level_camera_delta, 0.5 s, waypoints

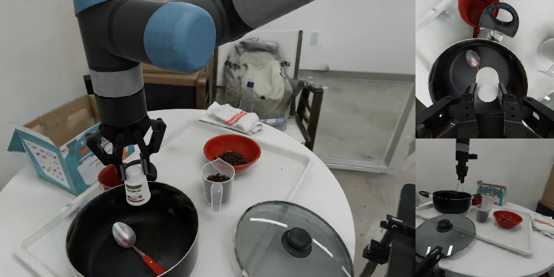R -136 340 423, 0 100 -1, 91 0 43, 31. Camera 544, 0 55 84, 100 0 0

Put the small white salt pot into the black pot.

R519499384501500501469
